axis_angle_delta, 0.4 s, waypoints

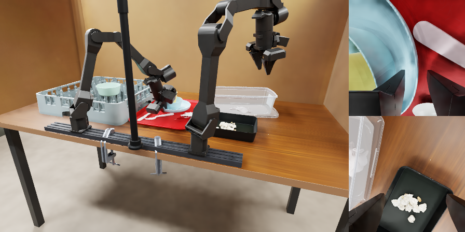R 266 -427 265, 20 -14 -97, -88 -46 -12, 63. L 332 13 26, 45 -8 -89, -88 16 -45, 23. Camera -638 -388 404, 88 31 -37, 34 -94 0

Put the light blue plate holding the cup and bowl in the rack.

right position: 0.0 0.0 0.0; rotation: -0.28 -0.93 -0.25 0.1; gripper: 6.4
left position: 0.2 -0.1 -0.2; rotation: 0.09 0.02 -1.00 0.3; gripper: 0.0
